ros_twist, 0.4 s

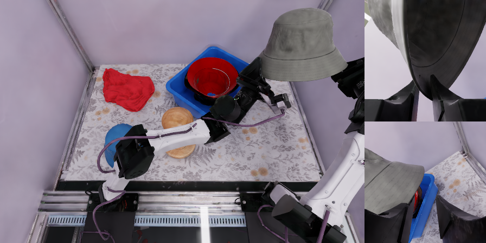R 289 -420 443, 97 -17 -17, -24 -80 -55, 33. L 328 -211 432, 64 -61 47, 6 -57 -82, 16. Camera -123 12 859, 51 2 -86, 0 -100 -2

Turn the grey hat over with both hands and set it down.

right_twist: {linear: {x: 0.001, y: -0.001, z: 0.001}, angular: {x: 0.00, y: 0.00, z: 0.00}}
right_gripper: {position: 0.034}
left_twist: {linear: {x: -0.001, y: 0.001, z: 0.001}, angular: {x: -0.42, y: 0.11, z: -0.11}}
left_gripper: {position: 0.000}
